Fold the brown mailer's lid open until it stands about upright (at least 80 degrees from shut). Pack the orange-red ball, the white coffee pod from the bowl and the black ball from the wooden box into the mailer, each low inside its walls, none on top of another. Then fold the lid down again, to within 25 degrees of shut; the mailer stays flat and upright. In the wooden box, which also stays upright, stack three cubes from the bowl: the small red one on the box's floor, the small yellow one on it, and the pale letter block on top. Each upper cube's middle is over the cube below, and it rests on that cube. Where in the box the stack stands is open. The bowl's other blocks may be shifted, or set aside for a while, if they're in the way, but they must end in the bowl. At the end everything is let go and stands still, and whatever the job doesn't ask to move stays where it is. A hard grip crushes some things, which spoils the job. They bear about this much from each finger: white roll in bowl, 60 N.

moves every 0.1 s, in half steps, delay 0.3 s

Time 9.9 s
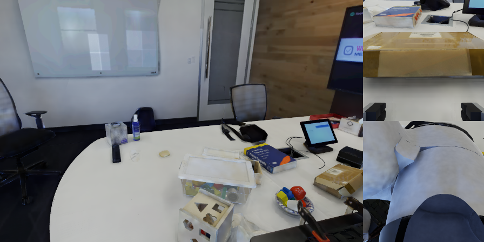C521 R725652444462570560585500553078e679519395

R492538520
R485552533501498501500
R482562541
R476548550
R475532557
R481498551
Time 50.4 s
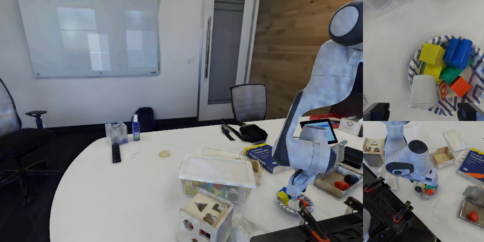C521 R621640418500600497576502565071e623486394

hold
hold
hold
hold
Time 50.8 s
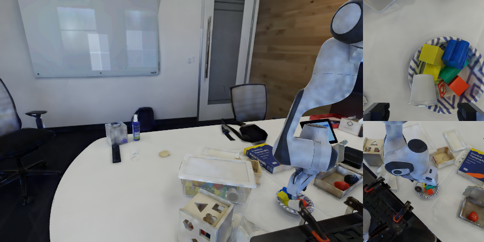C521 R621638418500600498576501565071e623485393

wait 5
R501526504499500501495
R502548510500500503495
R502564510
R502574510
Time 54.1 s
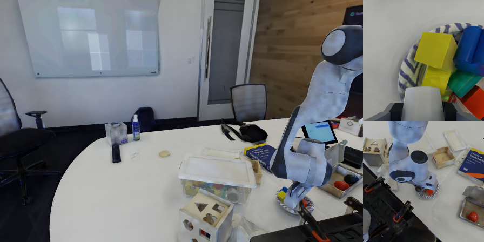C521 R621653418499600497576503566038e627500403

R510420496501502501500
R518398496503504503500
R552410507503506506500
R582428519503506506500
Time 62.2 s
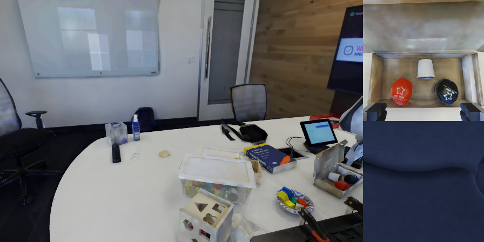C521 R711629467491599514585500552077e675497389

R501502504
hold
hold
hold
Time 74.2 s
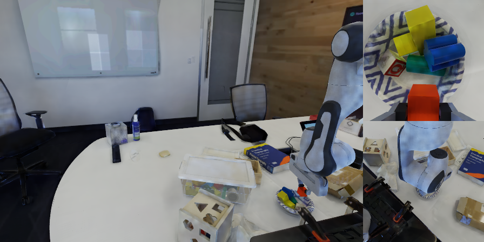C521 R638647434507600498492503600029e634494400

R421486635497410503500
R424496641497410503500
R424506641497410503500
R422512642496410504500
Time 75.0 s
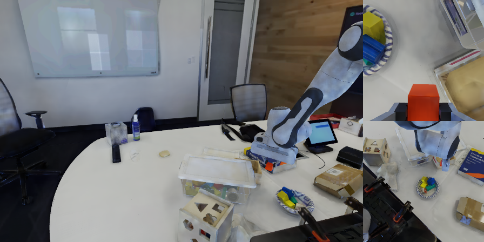C521 R613637468503600501421502561029e640498402

R443562595500444500500
R468574575500466500500
R495550542501482499500
R512516520500490497500
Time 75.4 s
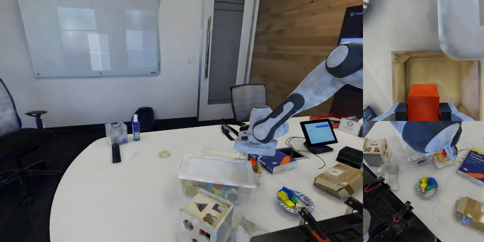C521 R595642487500600500402500519029e637515408

R517488514500492497500
R516470515503492497500
R517466517503492497500
R517468514501492496500
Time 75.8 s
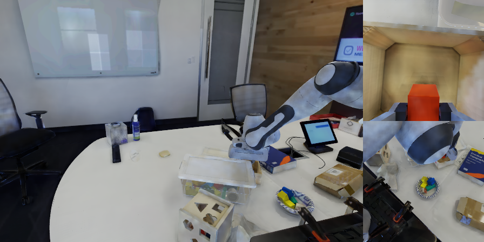C521 R591653490499600499401499512029e633527410

R516468513500492497500
R516470513500492497500
R514472508500494497500
R511476503
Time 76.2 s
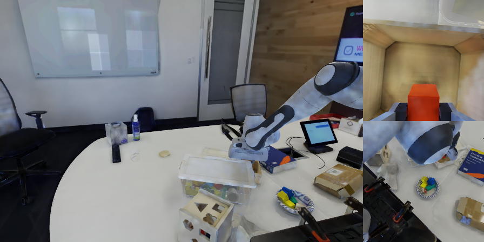C521 R591653491499600500401499512029e633528410

R507484499
R501494493
R498500490
R497504489
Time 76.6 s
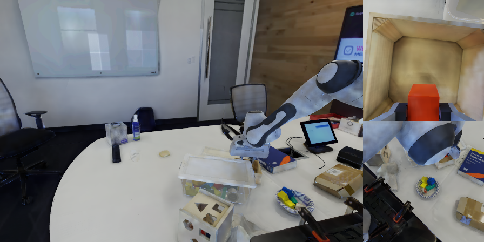C521 R593649493500600501400500509029e635526410

R499502493
hold
hold
hold
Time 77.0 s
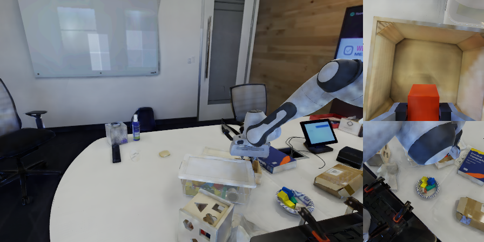C521 R593649492501600500400501508029e635526410

hold
hold
hold
hold
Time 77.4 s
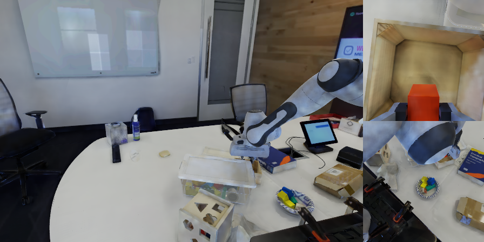C521 R593649492501600500400501508029e635525410

R496524507508512497500
R492546514515524493500
R493556513515522490500
R490560510511516491500
R489556511508510494500
R490550518507506496500
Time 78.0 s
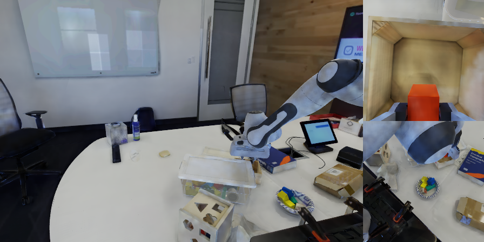C521 R594651492502600503401501514029e634526410

R495538523507504496500
R496528524506504497500
R495522523506504497517
R496518521506502497517
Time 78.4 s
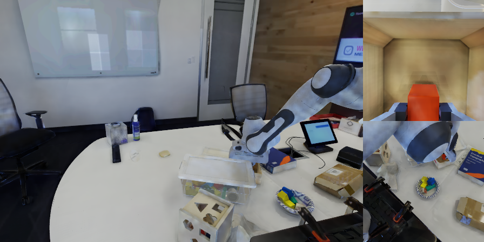C521 R593656491504600504402503518029e631529410

R495518520506502497510
R493518518506502497500
R495516517506502497500
R494510514
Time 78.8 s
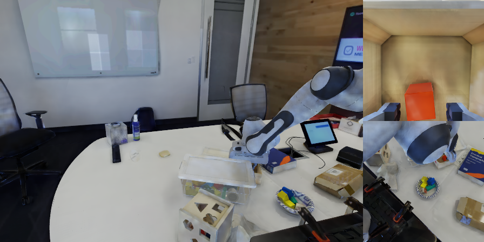C521 R593657492504600505402503518047e631531411

R499504513
R502498510
R508466494
R514436477
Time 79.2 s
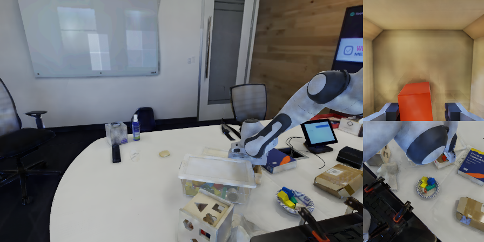C521 R592660493505600506402504519045e629533410

R515404470497510500500
R517378463494520500500
R531382437490540499525
R543398410484554499525
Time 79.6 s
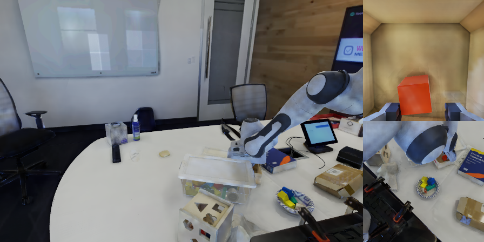C521 R592659495505600509402503519045e629533410

R562428371482568499512
R579452345479576499500
R589466327480580500500
R592468318482582502500
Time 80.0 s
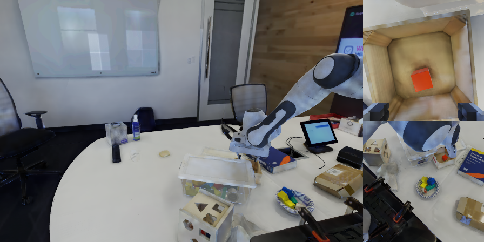C521 R593645494506599509406503535071e630520409

R593466314484582502500
R592462312484584502500
R587458317484582502500
R582458320486580500500
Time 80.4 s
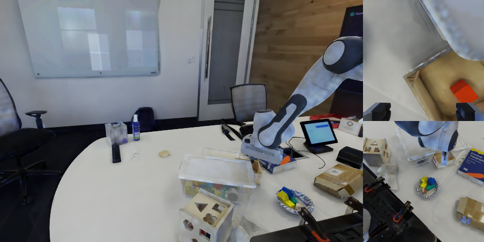C521 R604643477509600499427507567068e633507406

R564474352489562500500
R548494379490546502500
R526492416493528501500
R511484440494518503500
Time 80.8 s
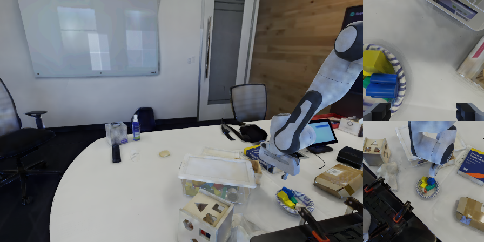C521 R618642454506599490463512592068e637496401

R504478459496510501500
R503476466496506501500
R503476466496506501500
R503478466494504503500
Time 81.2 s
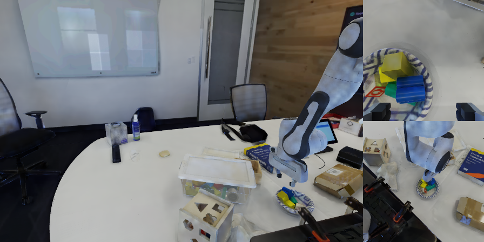C521 R622644445505599487476514596068e638494400

R504480465494504503500
R502480463494504503500
R503482466
R501486473
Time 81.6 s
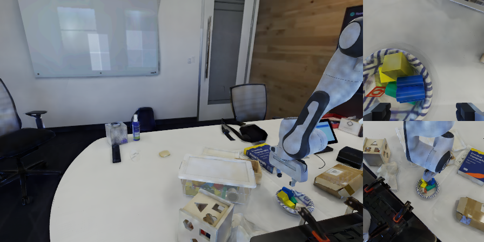C521 R622643445505599487477513596068e638493400

R500492483
R500498492
hold
R501506501
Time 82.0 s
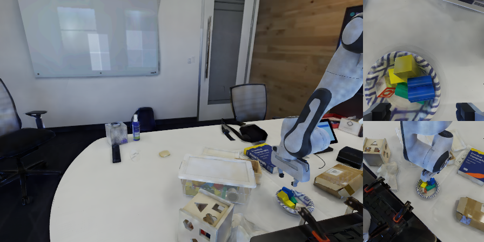C521 R622641442504599486480515597068e638491398

R500506503
R499506504
R497506503
R499506504
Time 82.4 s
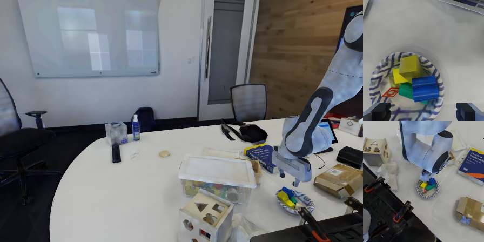C521 R622640441503599485479515597068e639490397

R500506503
R500506503
R500506503
R500506503
R500506503
R501504504
R500502503
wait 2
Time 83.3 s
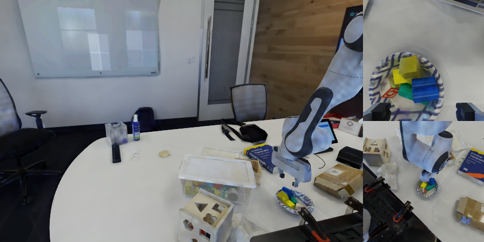C521 R622641441503599485478515596068e639490398

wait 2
R501520504
R501538507501498501500
R501552504
R503558503
R504556501
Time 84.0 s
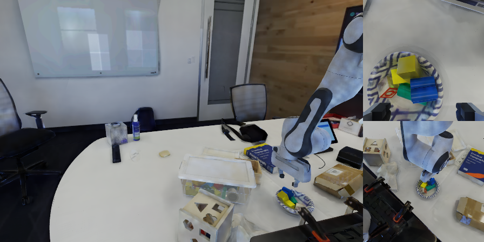C521 R622641441503599485479516596068e639491398

R503550503
R501538504506496500500
R500528506507496499500
R501518504507496499500
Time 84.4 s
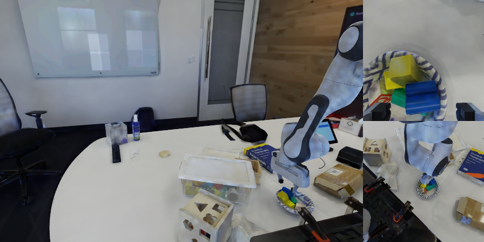C521 R622649440502599483479517596068e639497401

R503510503506496497500
R504504501506496497500
R504502501506496497500
R503500503506496497500
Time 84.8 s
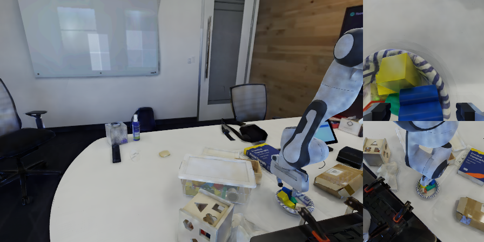C521 R622653440502599483479517596068e639500403

R501500501506496497500
R501500501507496499495
R500500500504498499495
R500500497503500500494
R501500496501502499494
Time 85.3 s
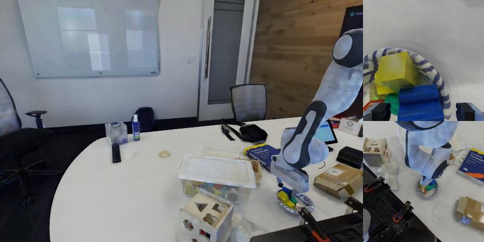C521 R622653440502599484478516596067e638501403

R501498496500502500494
R500498494500502500494
R497498497500502500495
R499498499500502500494
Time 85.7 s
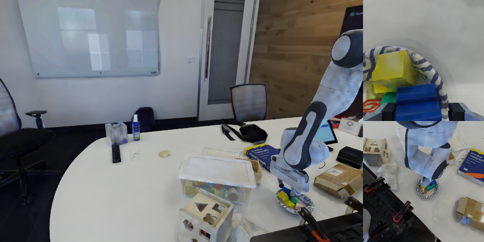C521 R622653441503599486477514596051e637501404

R500496500500502500494
R500496500500500500494
R500496500500500500494
R500496500500500500495
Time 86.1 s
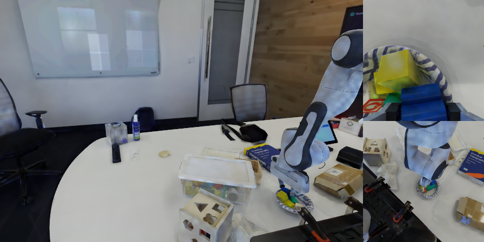C521 R622653440503599486478514596043e637501404

R500496500500500500495
R500496500500500500507
hold
hold
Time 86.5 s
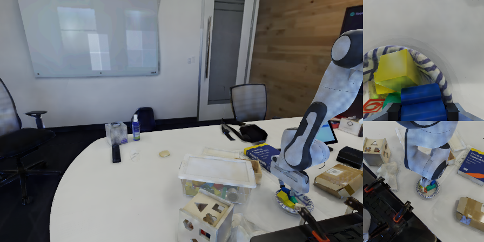C521 R622653440503599486478514596042e637501404

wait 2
R503472494
R506446489
R517424483510506501500
R525410480521512504500
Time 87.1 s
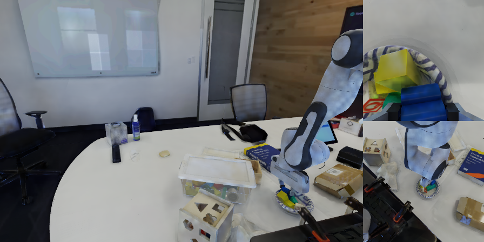C521 R622653440503599486478514596042e637500403

R555432464531520505500
R580462447537524508500
R579504446531520505500
R563536453521514504500
